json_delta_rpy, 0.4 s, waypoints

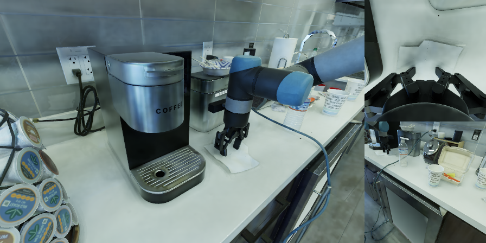R 651 211 11, 1 0 -100, 0 -100 0, 60. Camera 362 633 378, 71 -53 -47, -59 -80 1

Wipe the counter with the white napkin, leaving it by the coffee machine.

{"arm": {"position": {"x": -0.8, "y": 9.6, "z": -1.5}, "rotation": {"roll": 0.0, "pitch": 0.3, "yaw": 0.0}}}
